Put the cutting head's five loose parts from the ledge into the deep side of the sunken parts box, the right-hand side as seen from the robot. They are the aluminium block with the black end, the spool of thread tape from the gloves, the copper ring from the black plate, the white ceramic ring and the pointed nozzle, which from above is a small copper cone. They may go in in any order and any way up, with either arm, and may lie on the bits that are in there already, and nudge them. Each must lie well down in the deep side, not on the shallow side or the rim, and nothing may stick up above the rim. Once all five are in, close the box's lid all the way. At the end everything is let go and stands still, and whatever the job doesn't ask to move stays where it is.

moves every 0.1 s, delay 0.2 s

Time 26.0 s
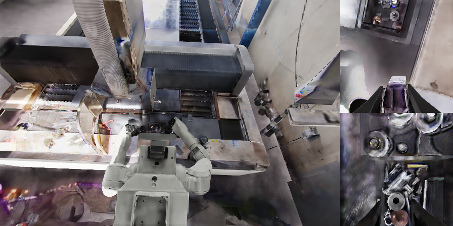C556 R496866432461592492503510599036e568802342 L433829414529589536523530407029e402817293

R500455499
R501444501 Le485495502
R511444496 L512501505499501500490e487495510
R520450490 L521502509498503502490
R535461476502500500500 L539501519498504501490
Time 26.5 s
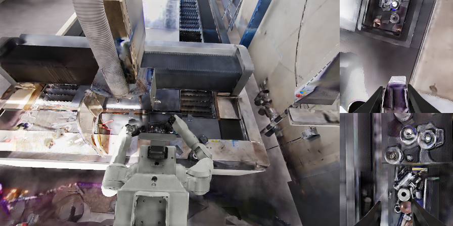C556 R494848430461592491502511599036e575800341 L435830413529589535522529407029e402816295

R544472465502500499500 L555502523498505499490
R551485455501500499507 L563502526498505498490
R552490452501499499507e561486459 L561501527498505499490e520498545
R552497451501499499513e559484455 L561501527497506499490e519495546
R554501451502499499510e557481450 L559501527497506500490
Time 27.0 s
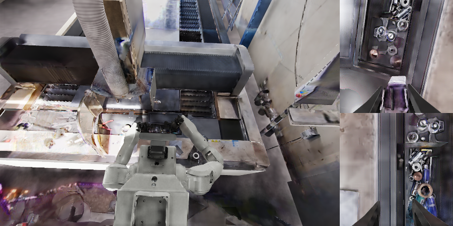C556 R512832414460591494502508600042e596795330 L460833422531591528514525404029e408816309

R557501448502499499514e555479443 L555500530498504500490
R559506444501499499509e554475438 L562502527498505499490
R558506442501499499514e552469436 L564507523495506499490
R558505440501499499510e552460434 L559510523494506500490e535486542
R554504444501499499514e548457440 L546509521494505500490e527484538
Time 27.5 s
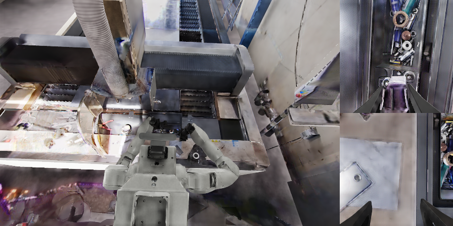C556 R533832395460592497501504600063e616787309 L489837432533592519504519402029e422813328

R548503450500499499509e542457448 L525502513497503500490
R544503453500498499505e539455453 L518502512497502500490
R540502456e535454459 L510504507
R536502460500498499509e532453463 L510507504497501500490
R533502462500498499509e529452468 L510499500e498496508
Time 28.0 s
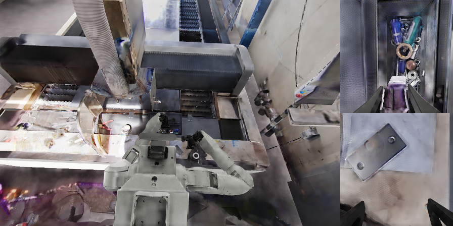C556 R548833380460591498501502600076e630775292 L502841439532594510498511401029e432809340

R530503466500499499505e526452473 L511500502499501500490e498494510
R527503468e524452478 L505500503
R522502472500499500500e519458483 L499499505
R520502475500498500505e517459487 L498500502
R517502477500498500505e515460491
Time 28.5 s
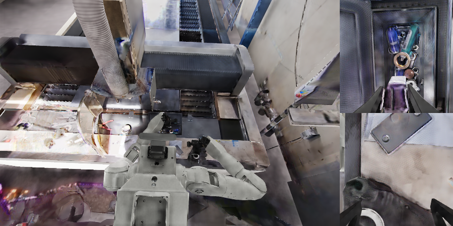C556 R560833369460591500501500600085e639758281 L507841438533594507495509401029e433807343

R516503478e514462494 Le492497504
R514502480e512465496 Le491497505
R511502482e509471497 L498499501
R509502483e507475496
R508503483
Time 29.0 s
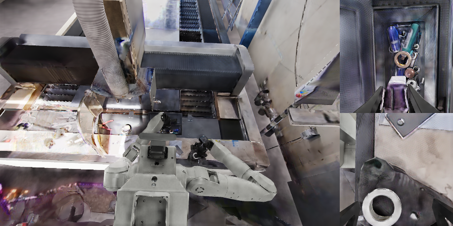C556 R565833364460591501500499600088e643747278 L506841439533594508496510401029e431807344

R505503486
R502503489
R499503493
R498500498
R498498501
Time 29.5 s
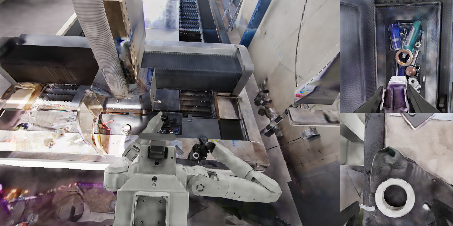C556 R568834359460592499500501600088e644742276 L506841439533594508496510401029e431807344

R499498500
R499498501
hold
hold
hold
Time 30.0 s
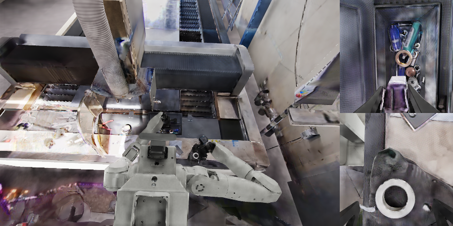C556 R568833360460592499499500600088e644742276 L506841439533594508496510401029e431806344

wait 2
L495512501
L491524503
L491536501
Re497508494 L493542498
R499507500500500500493e497510497 L498539496
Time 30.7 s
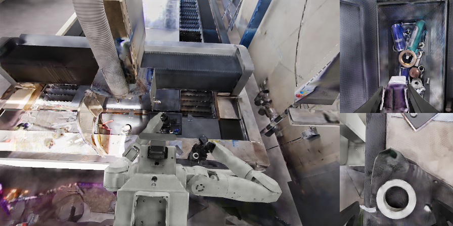C556 R567833360460592499499500600088e644742276 L505847441533594510496512401029e431807343

R498514501501501500493 L500533496
R499517501 L502524497
R503515506 L502519499
R503510507 L501515500
R502508505 L500513499
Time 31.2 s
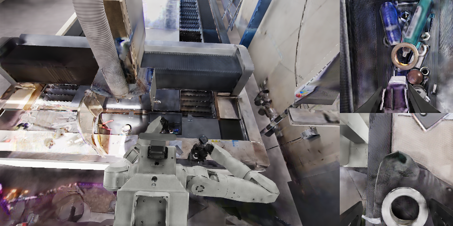C556 R566839358459591498499501600081e643746276 L503863439532594508496510401029e433809340

R502505502500500500460 L500508498499500499514
R501503501500500500460 L500504499499500500511
R502501501500500499460 L500501499500500500510
R502501501500500499460 L500501499
R501501500500500500460 L499503498
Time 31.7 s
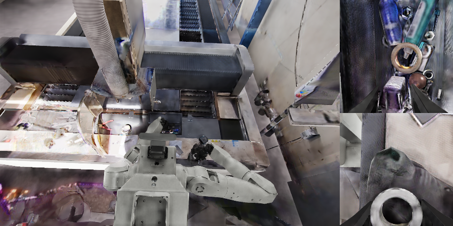C556 R566841360459591500499500600056e642749275 L503865440533594508497510401038e434809340

R501501499499500500460 L499503498
R501488500 L499487499
R501474502 L499473499
R497473506 L498455499
R493485503 L496468502
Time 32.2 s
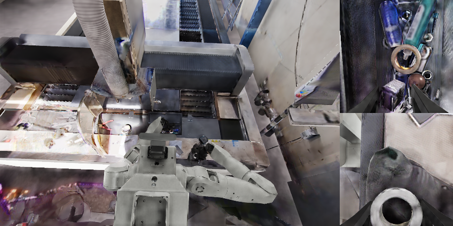C556 R567836361459591500500500600056e643748276 L505861438534594507496509400038e433809340

R491488508500500499490 L493463502
R493486513 L495479500
R493489515 L483477489501494497505
R493496514 L484489491501494497505
R491499515 L488498492501497499500
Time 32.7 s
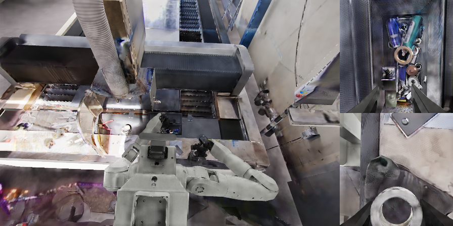C556 R564830364461592499499500600056e643747280 L503844439535593510499511401039e429808341

R490497520 L495509496
R490496523502501499490 L487490488501494497500
R489497525 L489488489502495497500
R488497523 L492495492
R487497526 L474499483501492497508
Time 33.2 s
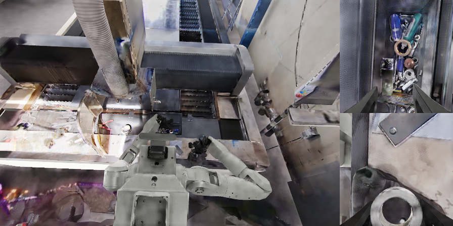C556 R560831370462593498499501600056e639758283 L498838435538591515507513401042e424811335

R486498528501501499490 L479494485502492496508
R488497524 L485497487501495497505e494509477
R486496527 L473499479501491496500
R485498529502500499490 L481495483502492496500
R482500536 L468487472504488493507e495515448
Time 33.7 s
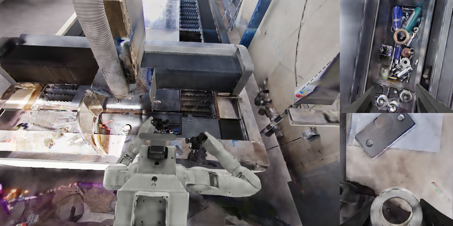C556 R554831380463593499499501600056e632771292 L489837431540589521517515403048e419814325

R479497534 L476497478501492496507e502511461
R473497545502501500490 L464491471503487493500e504513444
R469500554501502498490 L459487464504484491507
R463501565501502497490e456528561 L454482457505481489507e513511422
R456505572502501498490e448527566 L454485457504482490508e520508426
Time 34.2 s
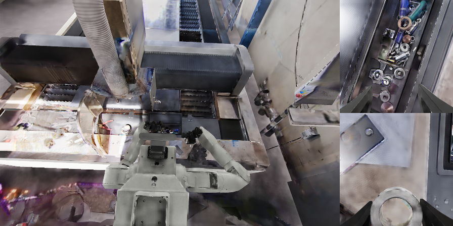C556 R546833396466594500500500600056e622782306 L475831423544583534536518409057e419819306

R453512577502501498490e443524569 L457486461504483490505e527505431
R454524576502501497490e439522565 L469490468503487492500e528503447
R455532571e437520560 L480494476502491495500e525501462
R460533559501501498490e443516549 L495500487500496497500
R466531549e451511539 L503501497
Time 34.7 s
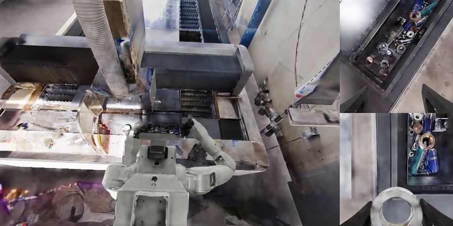C556 R533840421470595502502499600056e605790326 L457825409544576548558517420063e425821285

R476520532e466507525
R487509517 Le514501501
R497500507 Le514500500
R503501504
R503501502 L503500499
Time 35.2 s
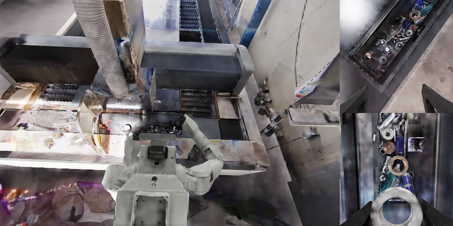C556 R523850434471596502502499600056e591794338 L457825409544575549559517421063e430821281

R501499501
hold
hold
hold
hold
hold
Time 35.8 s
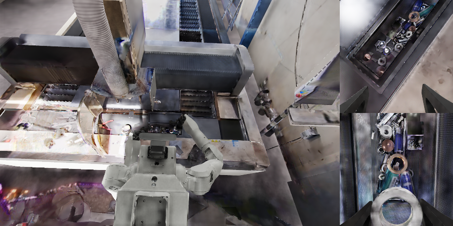C556 R523850435471596502503499600056e590795338 L458825409545575548558516421064e432821281

hold
R500514501
R501528502
R501536501
R497534497
R496529495
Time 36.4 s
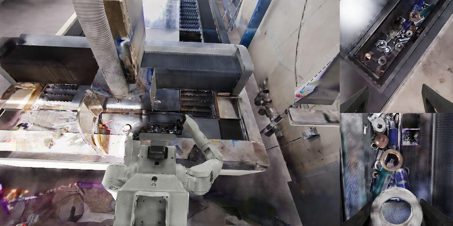C556 R525858437471596504503497600056e588796338 L458825409545575548558517420064e432821281

R498522495
R498511498500500500514
R499506498500500499511
R500504498500500499510
R500504502
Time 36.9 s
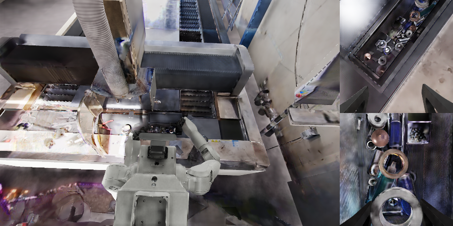C556 R524864435471596501503499600063e586798337 L458825409545575548558516420064e432821281

R500504502
R500504502
R500491503
R500478502
R499458502
R500444501
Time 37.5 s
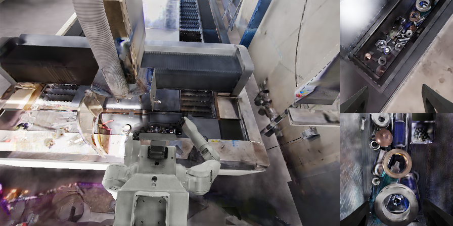C556 R524862435472596502503499600066e587796338 L458825409545575548558516420064e432821281

R498439511501500502500
R495441517501500503500
R483452530500500508500
R473460539499500513500
R467470547499500515500
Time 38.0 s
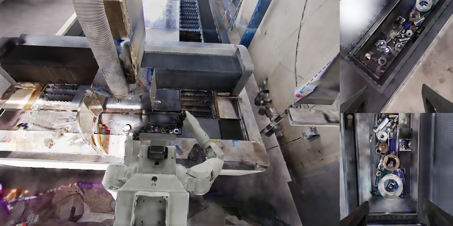C556 R523836440468595502503499600066e588791345 L458825409545575548558516420064e432821281

R469477549499500514500
R479488544499500510500
R488496538500500506500e474483528
R493500526500500504500e484486520
R499501517
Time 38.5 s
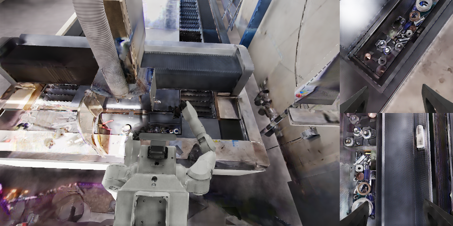C556 R512826463449586502503500600066e576786358 L458825409545575548558516420064e432821281

R499499508
R498501502
R497501499
R497501499
R498501499
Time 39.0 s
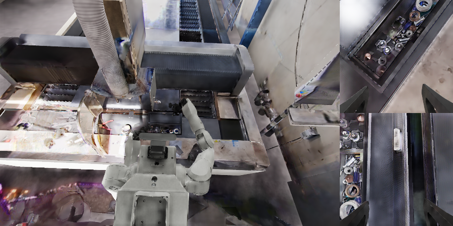C556 R513826468449586502503500600066e573782363 L458825409545575548558516420064e432821281

hold
hold
R500514500
R500527500
R500534497
R499534494
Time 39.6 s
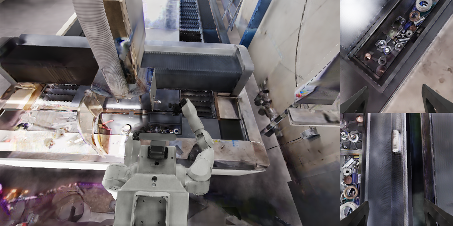C556 R513829469448585503503498600066e572783362 L458825409545575548558516420064e432821281

R499513489499499500488
R499493484500500500488
R500478478500500500481
R502476472499499500488
R502480469501499498486
